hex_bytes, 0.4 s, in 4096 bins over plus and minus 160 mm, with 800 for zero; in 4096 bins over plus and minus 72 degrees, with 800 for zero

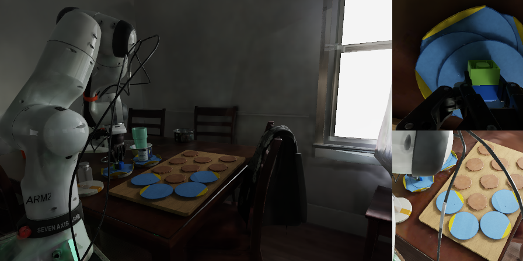R -392 395 1094, 0 100 0, 21 0 98, 33. Camera 437, -1 21 98, 100 4 0

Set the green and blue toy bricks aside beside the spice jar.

8087F57728027FC800FEB
